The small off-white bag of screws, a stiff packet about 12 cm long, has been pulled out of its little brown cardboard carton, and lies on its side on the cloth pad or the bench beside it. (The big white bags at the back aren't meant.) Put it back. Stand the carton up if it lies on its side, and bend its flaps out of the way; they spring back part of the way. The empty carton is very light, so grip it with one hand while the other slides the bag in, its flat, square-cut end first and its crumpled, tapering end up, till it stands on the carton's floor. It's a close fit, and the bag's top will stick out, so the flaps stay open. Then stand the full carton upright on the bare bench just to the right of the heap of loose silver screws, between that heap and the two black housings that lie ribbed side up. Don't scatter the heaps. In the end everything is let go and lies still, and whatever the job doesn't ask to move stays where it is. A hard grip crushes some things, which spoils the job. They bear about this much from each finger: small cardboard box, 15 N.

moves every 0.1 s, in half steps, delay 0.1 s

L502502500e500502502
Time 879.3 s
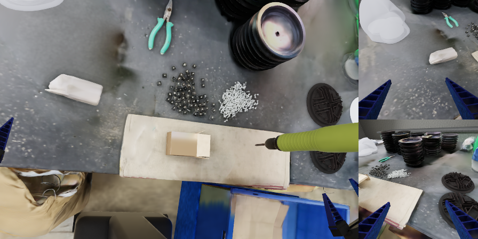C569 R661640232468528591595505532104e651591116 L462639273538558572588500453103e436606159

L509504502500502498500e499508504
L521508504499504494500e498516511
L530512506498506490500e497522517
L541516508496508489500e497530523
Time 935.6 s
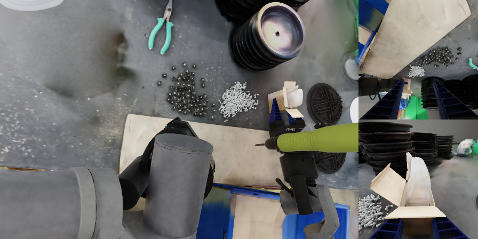C569 R641666294493514599600501507046e660644159 L560640259539588526440503580055e467563231

R500500500500500500519
hold
hold
hold
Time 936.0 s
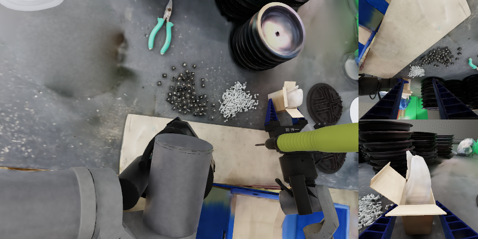C569 R641666294493514599600501507069e660644158 L560640259539588526440503580055e467563231

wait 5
R502498489e497498488
R504492462e496492462
R507486435500500502500e492482432
R506480421e487474419
R505478427e486470425
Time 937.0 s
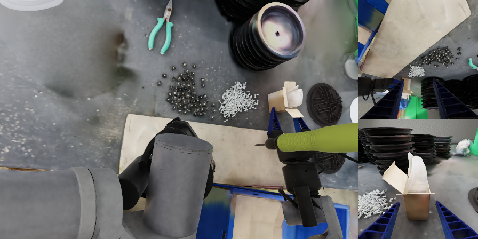C569 R642664285493513599600501507069e659642151 L560640259539588526440503580055e467563231

R502482451e489478449
R500490480e495490478
R499496494
R500500498
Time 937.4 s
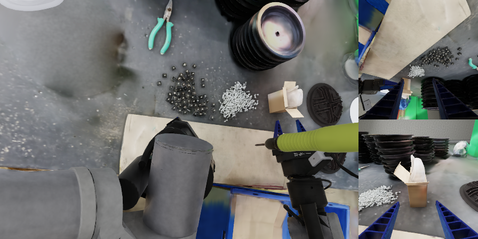C569 R642661277493513599600502507069e657638142 L560640259539588526440503580055e467563231

hold
hold
hold
hold
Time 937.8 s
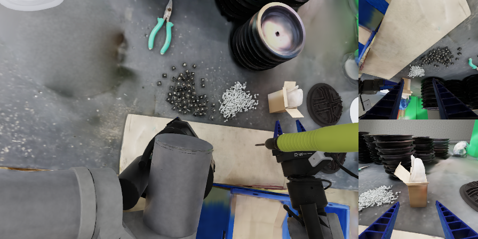C569 R642661277493513599600501507069e657638141 L560640259539588526440503580055e467563231

hold
hold
hold
hold
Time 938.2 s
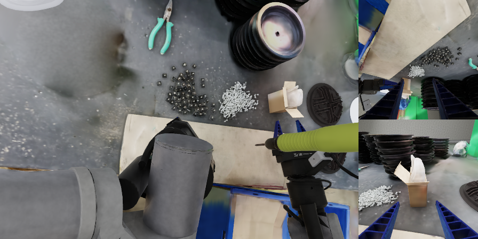C569 R642661277493513599600502507069e657638141 L560640259539588526440503580055e467563231

hold
hold
hold
hold
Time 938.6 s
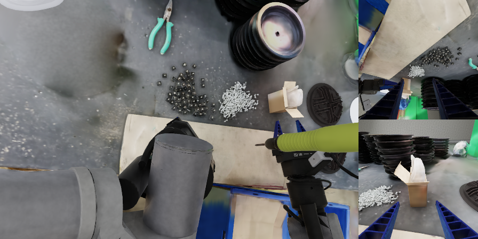C569 R642661277493513599600502507069e657638141 L560640259539588526440503580055e467563231

done
